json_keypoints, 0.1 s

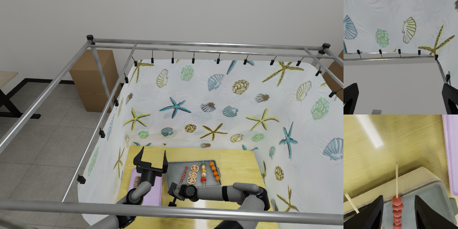R 323 -14 121, 24 6 -97, 33 93 14, 34. L 324 100 578, 99 -8 13, 7 99 10, 89. Camera -65 16 1212, 69 2 -72, 6 -100 2
{"right": {"points": [294.6, -21.8, 237.0, 314.2, -39.5, 116.8, 331.9, 10.6, 124.4]}, "left": {"points": [205.4, 109.9, 562.4, 327.9, 153.9, 583.0, 320.1, 45.7, 572.1]}}

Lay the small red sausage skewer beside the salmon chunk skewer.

{"right": {"points": [296.4, -23.9, 236.9, 315.6, -42.6, 116.8, 334.3, 8.2, 124.2]}, "left": {"points": [205.5, 110.0, 562.3, 328.0, 153.8, 582.9, 320.1, 45.7, 572.0]}}
